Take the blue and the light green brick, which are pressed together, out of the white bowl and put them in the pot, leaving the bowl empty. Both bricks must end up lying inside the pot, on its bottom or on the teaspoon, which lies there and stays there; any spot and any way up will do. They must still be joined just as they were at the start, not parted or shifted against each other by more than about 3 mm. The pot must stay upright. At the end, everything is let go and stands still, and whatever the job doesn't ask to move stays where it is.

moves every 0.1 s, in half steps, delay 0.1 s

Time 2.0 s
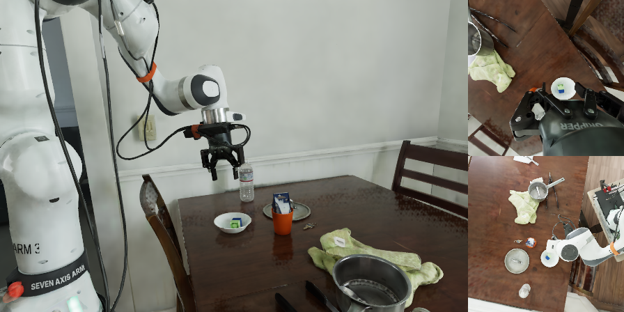C513 R494572471509599487411514543072e423449397

R512556564506496504491
R512560566506496504491
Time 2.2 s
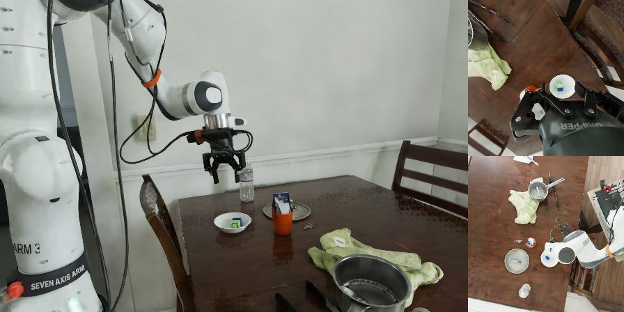C513 R495576476509599488410513542071e426451401

R514566571506494504494
R512554559506496504500
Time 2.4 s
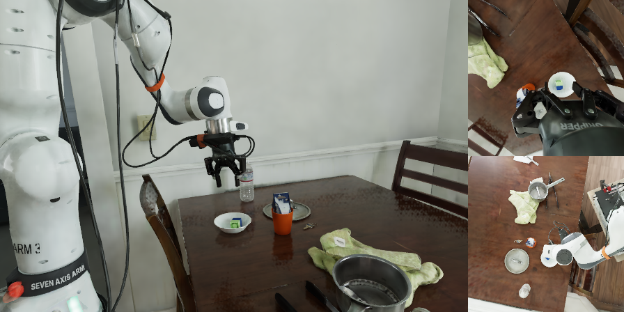C513 R496580479508599490409512541063e429453405

R512560559506494504500
R512564559506494504500
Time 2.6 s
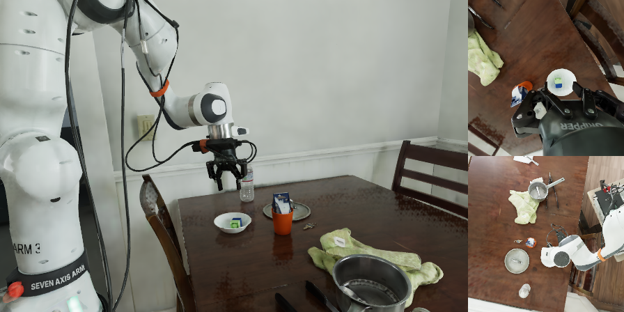C513 R496585484508599491409511540063e432455409

R512572566506492504500
R509558552504494505500
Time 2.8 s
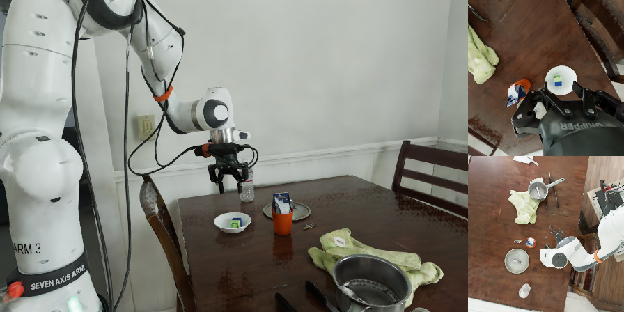C513 R497589487508599493408510539063e435457412

R510564547506492504500
R511562543506490504500
